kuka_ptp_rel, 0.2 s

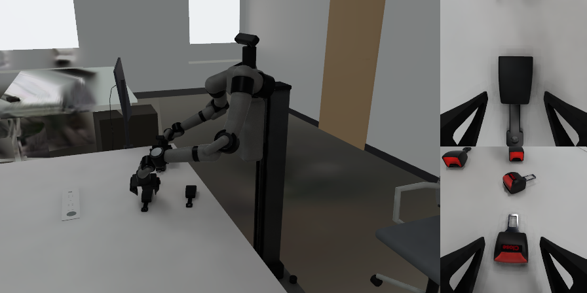R joints 25 55 14 -88 21 -25 -74, 376 -332 46, 30 80 -52, 94 -35 0, 75. L joints -21 16 -37 -80 -35 11 -74, 510 1 46, -12 -42 -90, -96 26 1, 76. Torso joints 679. Base. Camera 730 1553 821, -32 -88 -34, -94 34 0

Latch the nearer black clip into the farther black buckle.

R: PTP_REL {A1 0.51, A2 -1.40, A3 -0.59, A4 0.29, A5 -1.24, A6 0.64, A7 2.11}
R: GRIP(76.4)
L: PTP_REL {A1 0.54, A2 -1.96, A3 0.34, A4 3.62, A5 -1.38, A6 -2.05, A7 1.26}
L: GRIP(76.6)
